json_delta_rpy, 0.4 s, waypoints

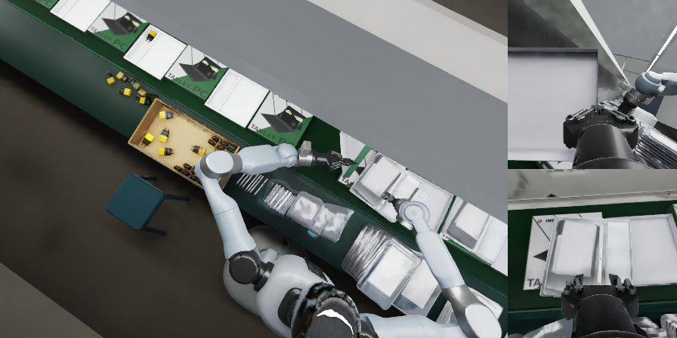R 564 -230 121, 32 0 -95, -6 -100 -1, 60. L 568 21 284, 42 -91 0, -86 -40 31, 2. Camera 137 264 1368, 17 10 -98, 53 -85 0

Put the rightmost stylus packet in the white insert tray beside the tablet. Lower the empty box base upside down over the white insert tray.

{"right": {"position": {"x": -59.0, "y": 29.9, "z": 49.9}, "rotation": {"roll": -1.7, "pitch": -12.9, "yaw": 7.4}, "grip": 0.67}, "left": {"position": {"x": 0.0, "y": 0.0, "z": -0.1}, "grip": 0.00}}
